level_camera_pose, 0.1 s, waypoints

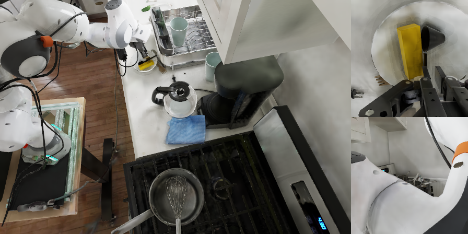R -151 903 793, 25 96 11, -36 -1 93, 15. Camera 958, 0 90 44, 100 0 0
R462726448525596511464499593015

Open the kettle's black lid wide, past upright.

R461722448525596511464498593015
